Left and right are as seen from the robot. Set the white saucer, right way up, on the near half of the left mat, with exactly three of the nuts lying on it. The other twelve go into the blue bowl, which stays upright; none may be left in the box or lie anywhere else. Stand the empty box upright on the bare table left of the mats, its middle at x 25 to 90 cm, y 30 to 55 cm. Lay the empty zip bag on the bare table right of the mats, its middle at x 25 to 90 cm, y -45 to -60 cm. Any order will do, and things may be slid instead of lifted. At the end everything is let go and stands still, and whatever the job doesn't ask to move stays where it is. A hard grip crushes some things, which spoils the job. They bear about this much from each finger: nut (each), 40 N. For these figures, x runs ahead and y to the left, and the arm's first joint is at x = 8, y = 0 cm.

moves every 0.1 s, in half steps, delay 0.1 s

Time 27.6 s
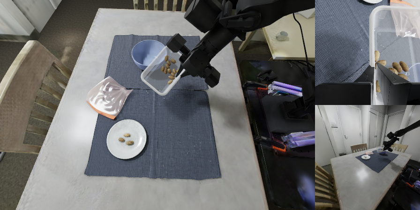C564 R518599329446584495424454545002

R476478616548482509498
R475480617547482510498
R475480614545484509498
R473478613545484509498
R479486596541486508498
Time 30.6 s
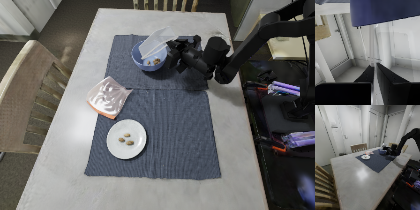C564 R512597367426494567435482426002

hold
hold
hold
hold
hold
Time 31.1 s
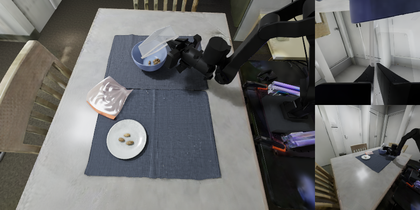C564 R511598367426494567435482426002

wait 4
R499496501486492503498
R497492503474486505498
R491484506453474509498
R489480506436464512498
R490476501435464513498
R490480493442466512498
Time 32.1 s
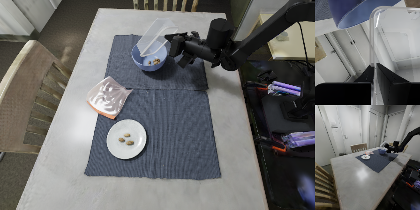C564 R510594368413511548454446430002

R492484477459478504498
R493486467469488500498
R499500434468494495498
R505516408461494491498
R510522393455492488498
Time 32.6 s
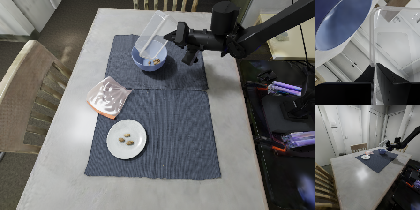C564 R509592355409525533461425446002

R510524393453492487498
R513522390452492488498
R510522387453492490498
R511522388455494488498
R511524388453494487498
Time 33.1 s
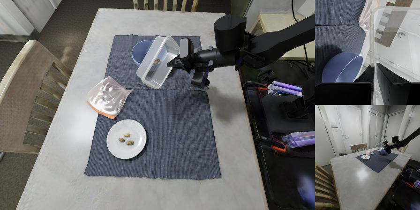C564 R511596330410542515456415473002

R513524390453492487498
R513520390453492490498
R514518388452494488498
R515518387453494487498
R520516386459498484498
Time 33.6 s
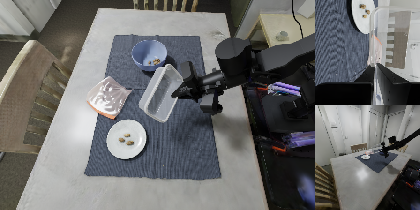C564 R515601299416553489446416508002

R524518384466502480498
R527516384472506474498
R527514384475508471498
R530510382476508473498
R532512384478508471498
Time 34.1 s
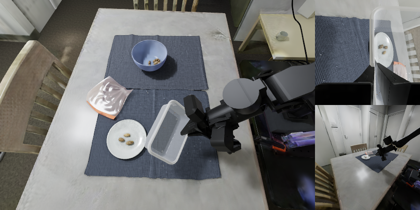C564 R522605269427565478431434530002

R534512383478508471498
R534512383475510471498
R532510384475508471498
R532510384476508470498
R531508383478508471498
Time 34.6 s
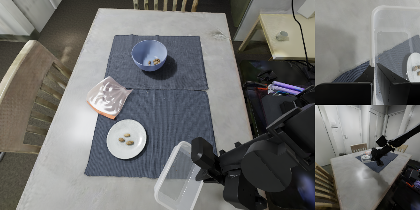C564 R529607243441575470422457545002

R534508380476508473498
R532524387478510471498
R530534390479508473498
R522552414485508479498
R515562435492506483498
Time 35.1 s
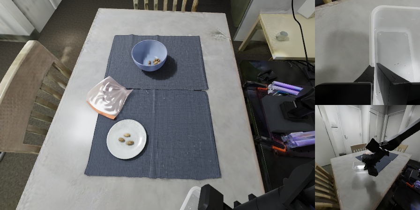C564 R537614213458581459419487557002

R507556468499504490498
R503540486
R499518496
R499508499
hold
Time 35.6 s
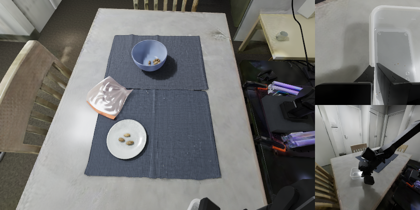C564 R538623209461583460420490559002

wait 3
R500498500497500500516
R503500500499500499516
R500496500500500500515
hold
R504482507499506501500
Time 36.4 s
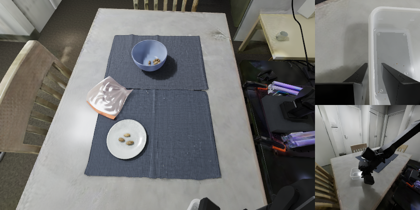C564 R538623209461583459420491559019

R507460510497512503500
R511442520496518501500
R505430528496522501500
R478452546496524501509
R451478559497524503509
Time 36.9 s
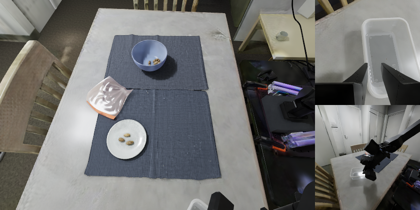C564 R538609214453580464430491570023

R426504578497528503513
R413510585496532504507
R410514588493534504513
R410512588493536504507
R408510587494534506513
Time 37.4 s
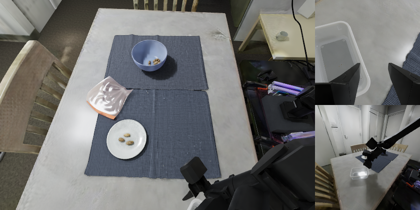C564 R517611235442577475451492587046

R408510587494534506508
R407510588494534506513
R408512587494534506507
R408512587494534506513
R407510588493534504508
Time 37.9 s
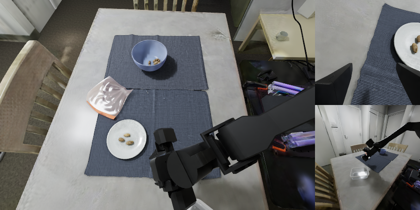C564 R494614256433573490479494598065

R410510588493534504513
R411510589494534506507
R423508575496530504510
R436504560496524504505
R459506541496516501506
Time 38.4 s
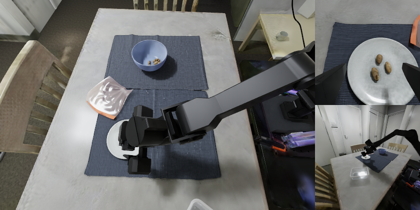C564 R473617276429571506506498600083

R473504527499510501500
R486500514
R496502504
hold
hold
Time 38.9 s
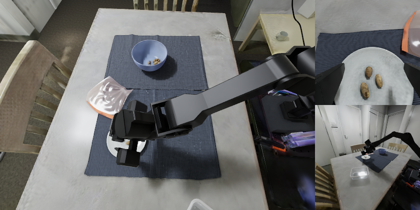C564 R470617279429570509511498599084

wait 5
R483506503
R463510505
R438518508
R425526509
R446538508
R475544503
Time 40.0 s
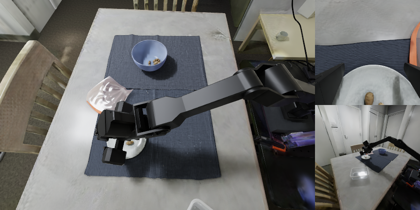C564 R457623281429570509511499599084

R504536499
R521518493500500497500
R543506489497500486500
R558506485496500476500
R567504485497500472500
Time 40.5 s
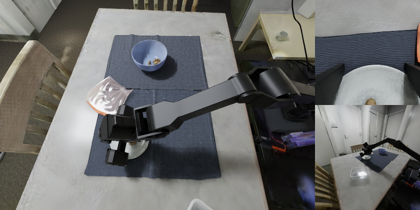C564 R463627280435576508511499599084

R571506484497498472500
R571506484496498476500
R572506482497500480500
R577508481499500490500
R579504481
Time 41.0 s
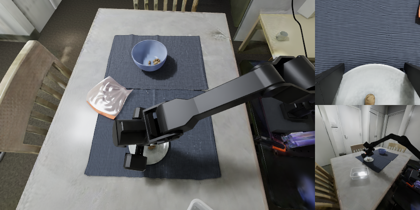C564 R479628276449586506511499599085

R579506484
R578504483
R575504482
R574504484
R558504485
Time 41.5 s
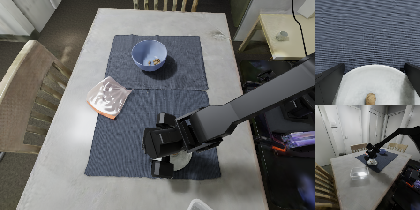C564 R499628271449586506510499599085

R541504491
R518502496
R506500500
hold
hold
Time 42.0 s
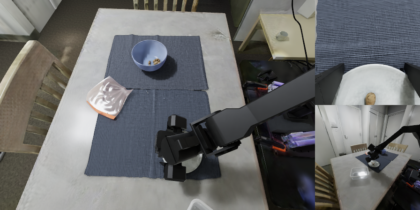C564 R505628270449586506510499599085

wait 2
R494484506
R487468515
R470440529501500507500
R457422545503498511500
R437434564501498513500
R424456577501498513500
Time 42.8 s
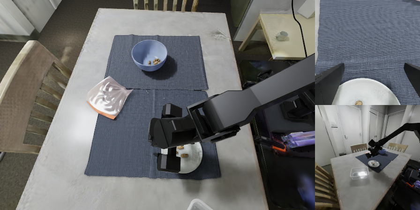C564 R499617277446584507510499599085

R416482585501500513494
R411496587501500513494
R410500588501498513495
R411502587503498511500
R421502580501498510500
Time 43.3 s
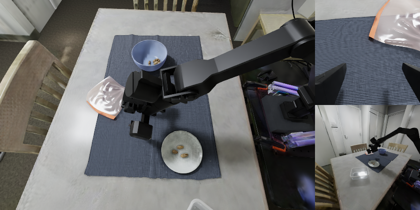C564 R475615301437577507510499599077

R431500567501498510500
R451502548500498506500
R464500532501498504500
R481498513
R494500503
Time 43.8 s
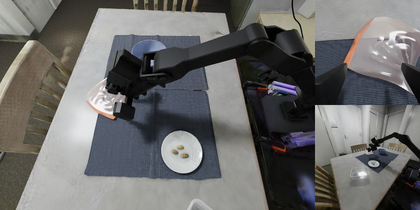C564 R464615312433574507509498600077

hold
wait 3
R484512504500502503494
R469528508500502503494
R455538511500502506492
R453548512500502506500
